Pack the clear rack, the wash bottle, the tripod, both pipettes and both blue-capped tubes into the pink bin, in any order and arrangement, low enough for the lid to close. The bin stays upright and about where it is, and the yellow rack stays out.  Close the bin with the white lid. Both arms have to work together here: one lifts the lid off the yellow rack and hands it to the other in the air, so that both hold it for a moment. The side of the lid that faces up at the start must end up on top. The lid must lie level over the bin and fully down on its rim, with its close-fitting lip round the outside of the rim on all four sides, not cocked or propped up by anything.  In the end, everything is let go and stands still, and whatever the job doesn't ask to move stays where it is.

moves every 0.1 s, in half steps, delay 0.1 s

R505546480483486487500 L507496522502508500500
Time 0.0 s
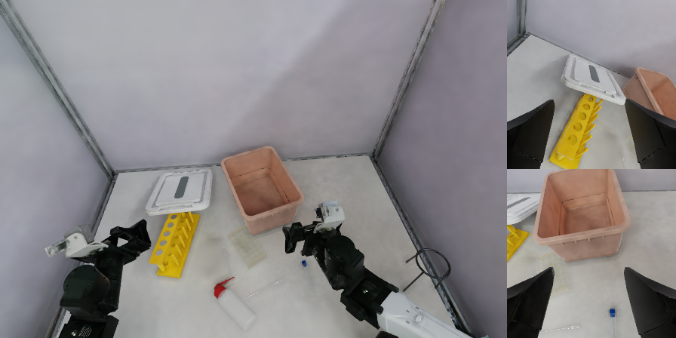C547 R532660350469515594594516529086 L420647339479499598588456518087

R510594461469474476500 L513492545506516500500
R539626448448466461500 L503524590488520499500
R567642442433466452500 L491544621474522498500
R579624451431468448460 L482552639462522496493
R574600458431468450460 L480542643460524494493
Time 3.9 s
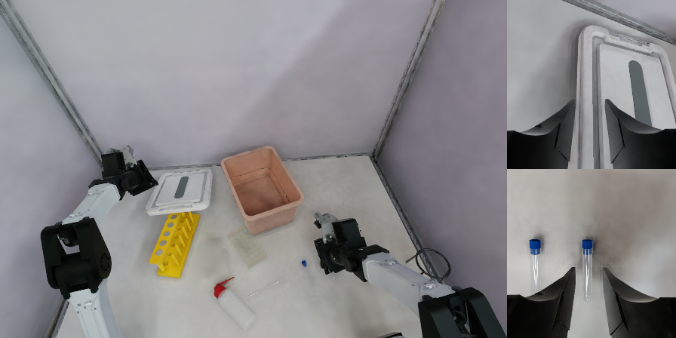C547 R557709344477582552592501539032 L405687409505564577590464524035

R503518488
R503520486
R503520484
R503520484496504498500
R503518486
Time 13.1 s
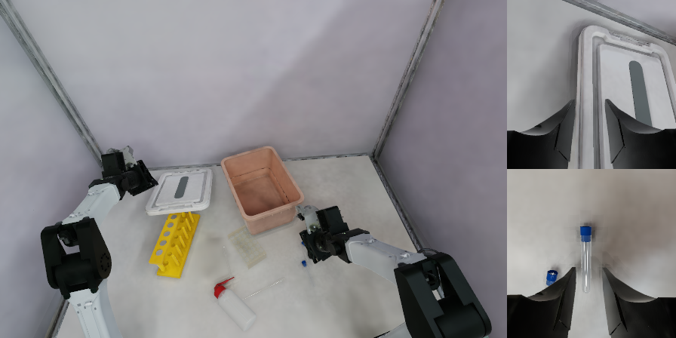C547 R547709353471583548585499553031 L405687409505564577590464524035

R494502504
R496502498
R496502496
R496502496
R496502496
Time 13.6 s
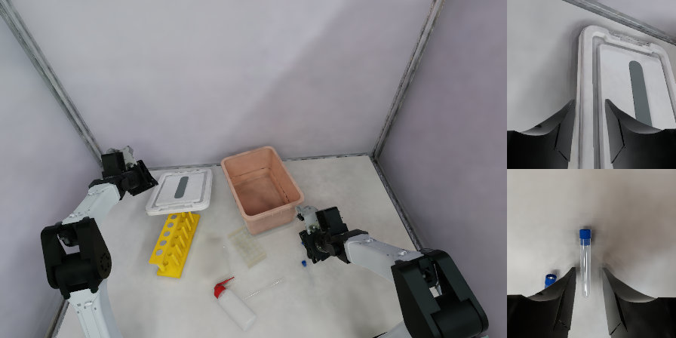C547 R547711354471583548585499553031 L405687409505564577590464524035

R498502496
R498502496
R498502496
R498502496
R500502496
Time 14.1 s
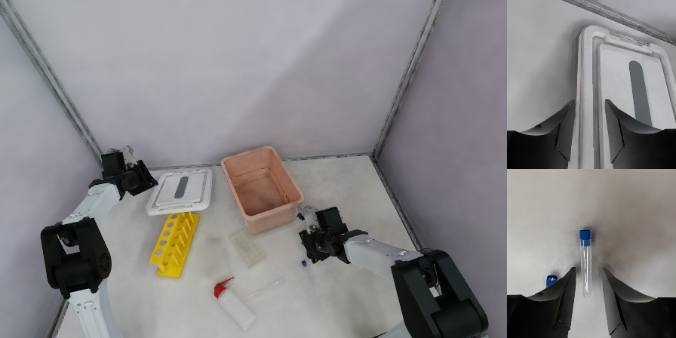C547 R547711354471582549586500551031 L405687409505564577590464524035

R500502496
R500502496
R500502496500498500468
R500502496500498500468
R500502496498498500479
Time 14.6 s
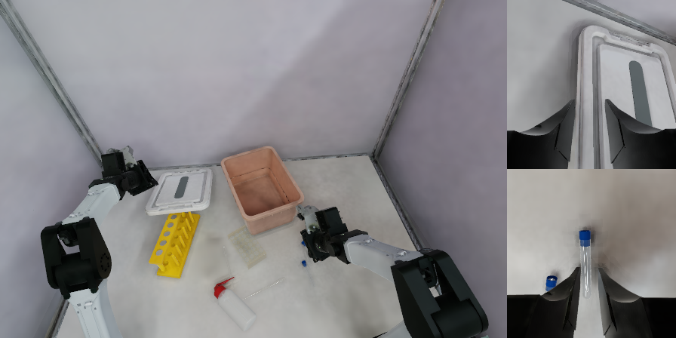C547 R547711354471582549586500551021 L405687409505564577590464524035

R500502496498498500489
R500502496498498500489
R500502496498498500489
R502492468484504499490
R504480438470508496490
R492432432468512500490
R480382439470516504490
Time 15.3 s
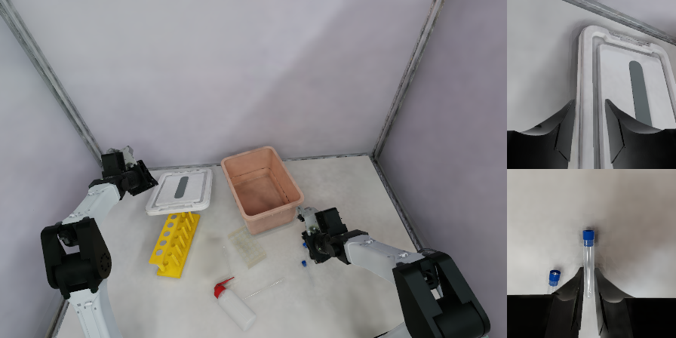C547 R547711350472585544587502550011 L405687409505564577590464524035

R462334474485520511490
R454306501495522516490
R445308519497522520490
R441320527495522520490
R431344560493522522490
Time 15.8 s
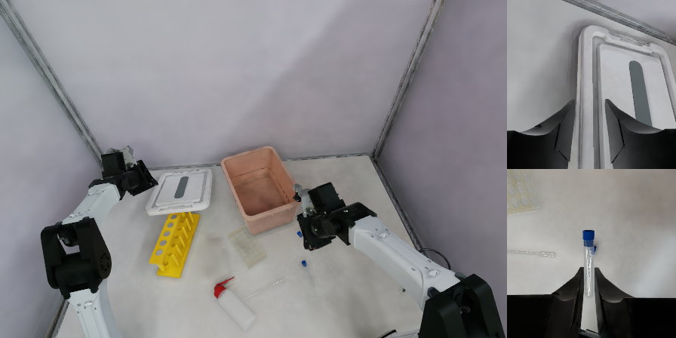C547 R538681348468586541590513543011 L405687409505564577590464524035

R423368589493522524490
R419408621493522524490
R418434639496522526490
R415464651500522526490
R413482661504522530490
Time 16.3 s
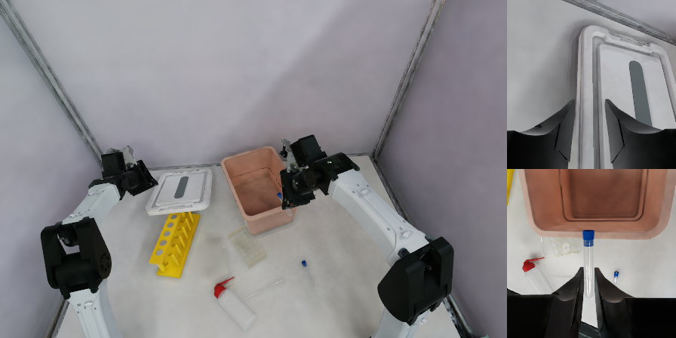C547 R523662367462582542591525534011 L405687409505564577590464524035

R411512651508522530490
R408532644512522531490
R411556623514518527490
R413564617518516527490
R418570599519510523490
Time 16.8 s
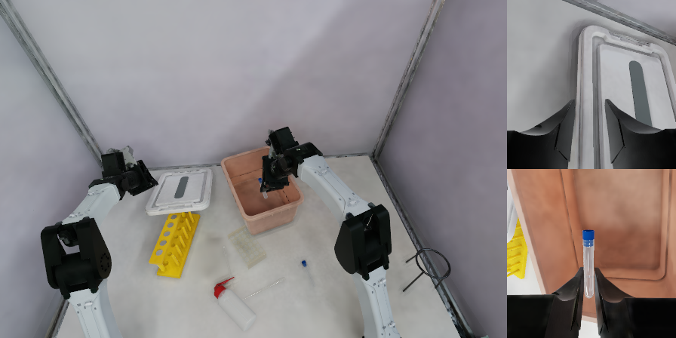C547 R506677393457579544590538520011 L405687409505564577590464524035

R425572585521508519490
R438566574521504515490
R450568563519504513490
R463570552515504509490
R470572544512504507490
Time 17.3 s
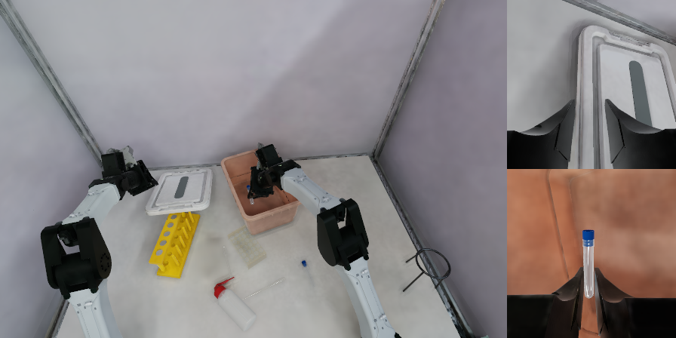C547 R495698402454576545589542519011 L405687409505564577590464524035

R482554533510502503490
R487534525508502504490
R491506523510502503490
R500500500500500500490
hold
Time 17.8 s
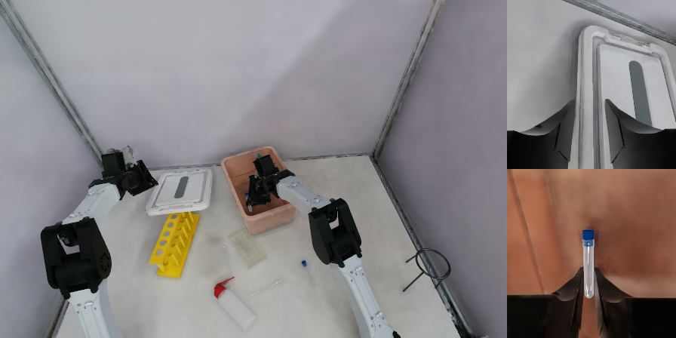C547 R494709403454577544589543518011 L405687409505564577590464524035

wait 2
R502498500
R500494500
R500490500
R500490500
R500490500
R500490500
R500490500
R498490502
R498490504
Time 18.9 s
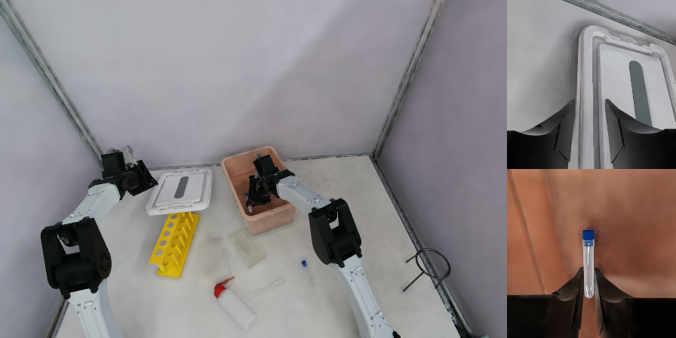C547 R494709403454578543589542518011 L405687409505564577590464524035

R496490508
R495490512506500504490
R495490512506500504490
R495490512506500504490
R495490512506500504490
R495490512506500504490
R495490512506500504490
R496492508
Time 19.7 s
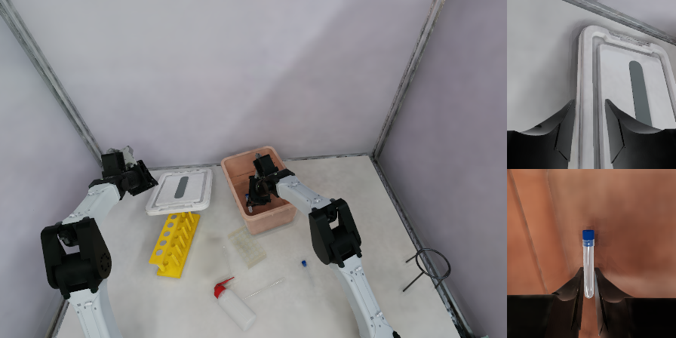C547 R494708402454578543589542518011 L405687409505564577590464524035

R498496506
hold
hold
hold
hold
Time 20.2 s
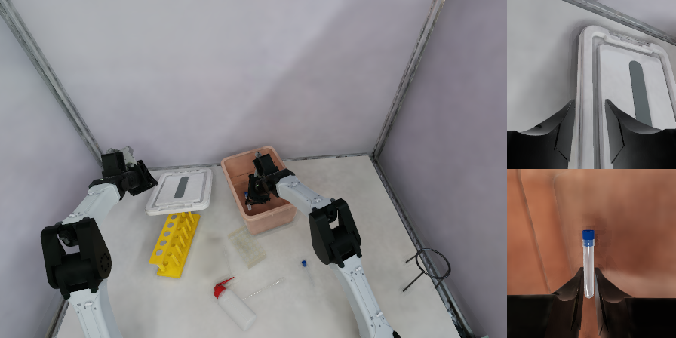C547 R493708404453577544588543518011 L405687409505564577590464524035

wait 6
R502502498498500500514
R502502498500500500511
R502502498500500500510
R502502498
hold
R502502496
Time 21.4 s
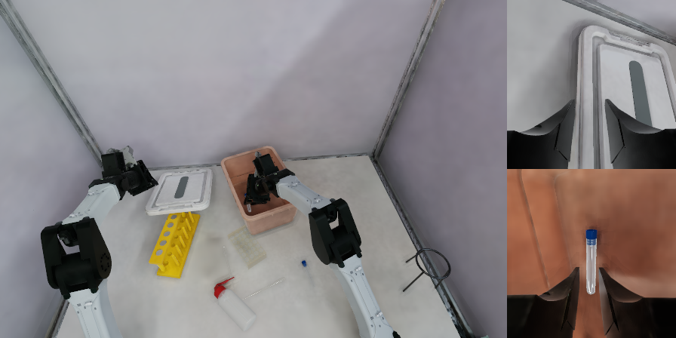C547 R493708404453576544588543519022 L405687409505564577590464524035

R513490477490500493500
R524476459481500487500
R537438442477500485500
R548402429477500483500
R552356431491496484500
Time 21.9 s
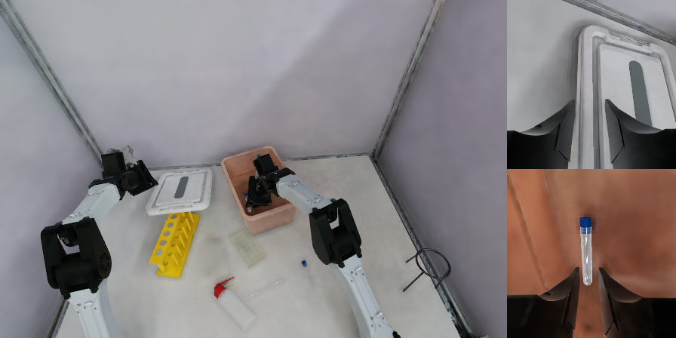C547 R495708399456582538590541515022 L405687409505564577590464524035

R551316441507494486500
R547290445527488484500
R547288447541484482500
R534304434553482481500
R519324419561482478500
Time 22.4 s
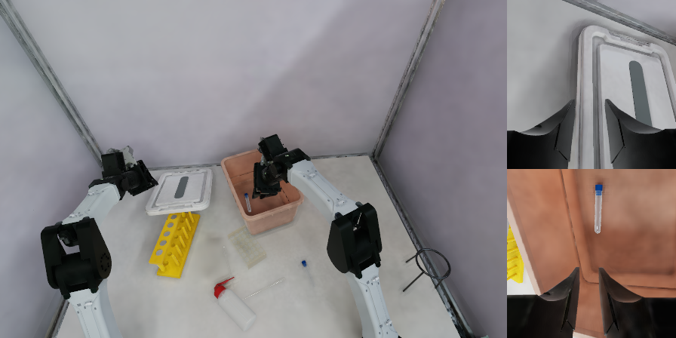C547 R502677390459580543591535522022 L405687409505564577590464524035

R500386392563482480540
R479424385569482484540
R475490381567482486540
R474522393570482492526
R472570432560484493522
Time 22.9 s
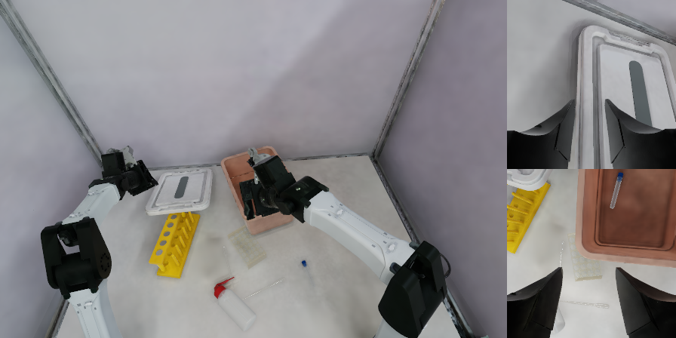C547 R501663361458568560588515545069 L405687409505564577590464524035

R470600462552486493511
R468604500540492492500
R471602516527494490500
R482574527518500491500
R489558523512500491500
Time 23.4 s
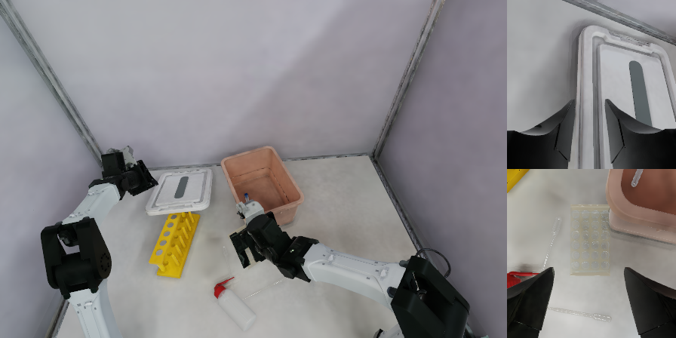C547 R498685349455561565582500557086 L405687409505564577590464524035

R495530516510502493500
R497512512508502496500
R499504510508502496500
R500504508506502496500
R500504508506502496500
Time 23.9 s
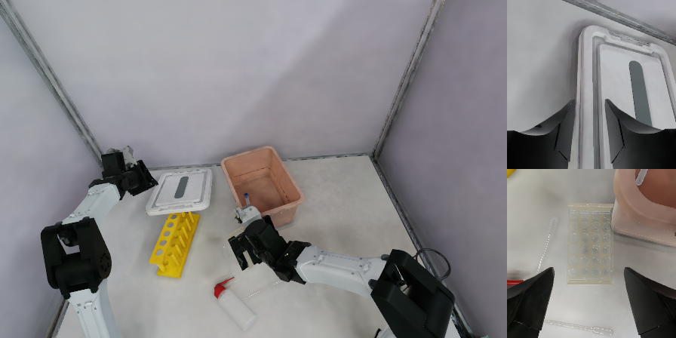C547 R496692351456560566582497557086 L405687409505564577590464524035

R502506508506502494500
R502508506504502494500
R502508504
R502502502
hold
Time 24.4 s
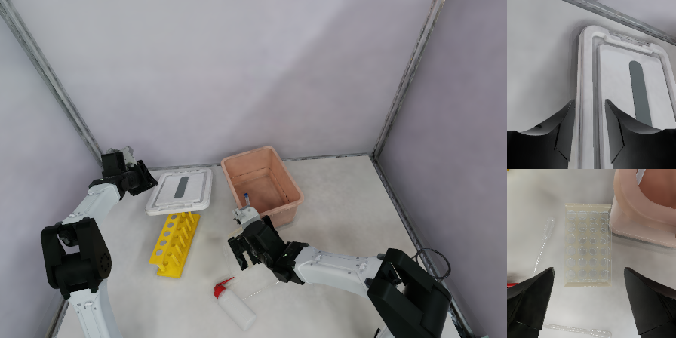C547 R497693351458560568582494557086 L405687409505564577590464524035

R498496500
R498496500
R498496500
R498496500
R498496500
R498496500
R498496500
R498496500
R485508515504500508500
R470520530509500514500
R474550528507500510500
R485576517502500504500
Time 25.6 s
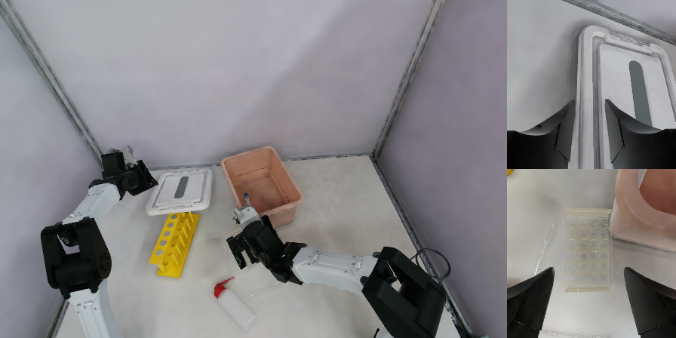C547 R495694353457558569582494556086 L405687409505564577590464524035

R502576502498500498500
R512568493496500496500
R512540495
R508522498
R506512500
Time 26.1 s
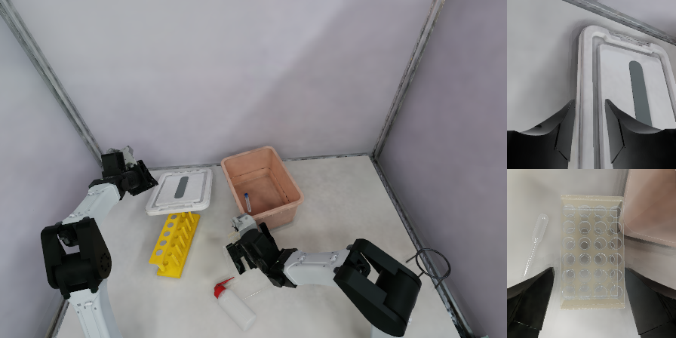C547 R494705353458560568582493556086 L405687409505564577590464524035

R506512498
R508514498
R508516496
R508514496
R504512496
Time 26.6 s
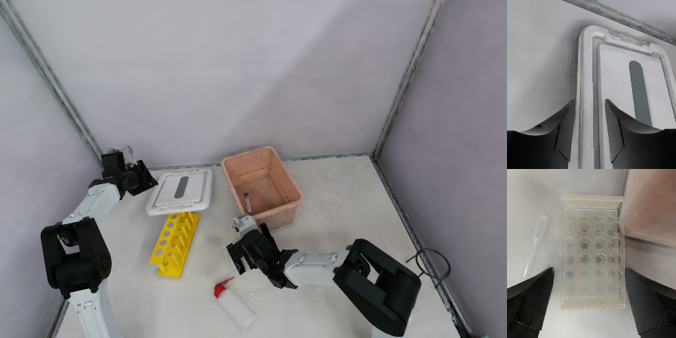C547 R494706353457559569582494556086 L405687409505564577590464524035

R502506498
hold
hold
hold
hold
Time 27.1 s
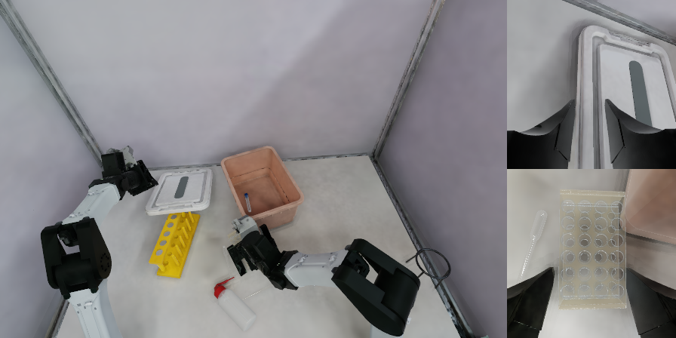C547 R495707353457559568582494557086 L405687409505564577590464524035

hold
R500500502500500500460
R502500502500500500460
R500500502500500500460
R502500502500500500460
